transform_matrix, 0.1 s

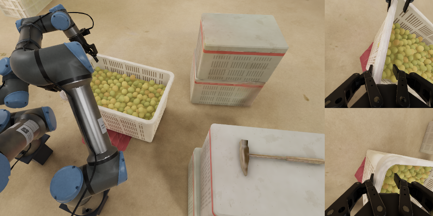R 544 254 283, 2 -44 -90, 48 -79 39, 57. L 325 196 284, 51 -13 -85, 48 -78 41, 56. Camera 42 -585 1073, 48 32 -82, 56 -83 0
right matrix: 0.879 0.476 0.019 0.544 0.435 -0.787 -0.438 0.254 -0.193 0.393 -0.899 0.283; gripper: 0.057
left matrix: 0.712 0.480 0.512 0.325 0.615 -0.778 -0.127 0.196 0.338 0.406 -0.849 0.284; gripper: 0.056

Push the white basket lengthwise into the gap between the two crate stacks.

right matrix: 0.879 0.476 0.019 0.543 0.435 -0.786 -0.440 0.254 -0.194 0.395 -0.898 0.284; gripper: 0.056
left matrix: 0.713 0.479 0.512 0.325 0.614 -0.779 -0.125 0.195 0.339 0.403 -0.850 0.285
